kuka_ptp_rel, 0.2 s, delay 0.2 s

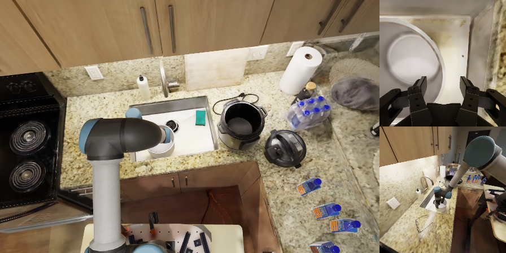R joints -179 -27 93 -156 -90 173, 638 145 167, 0 0 -100, -15 99 0, 53. Camera 39 -131 1501, 45 0 -89, -1 -100 0

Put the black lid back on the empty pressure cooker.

PTP_REL {A1 0.00, A2 -0.01, A3 0.11, A4 -0.10, A5 0.00, A6 0.00}
GRIP(52.8)
